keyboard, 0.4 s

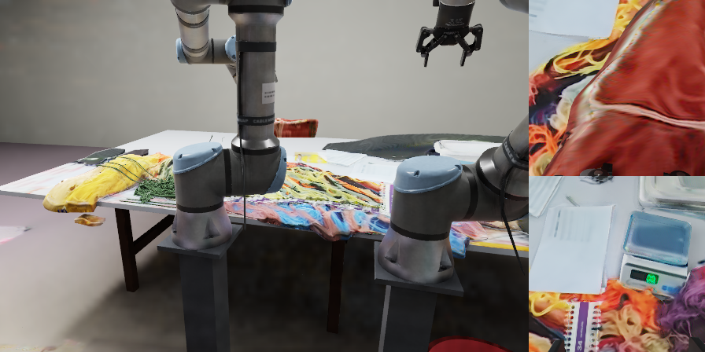R 488 7 1005, 14 89 44, 96 -2 -28, 88. L 35 214 1225, 50 86 -9, -18 0 -98, 32. Camera 425, 0 31 95, 100 0 0

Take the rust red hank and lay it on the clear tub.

R> a38 f14 w41 k2 q12 j1 L> d1 x32
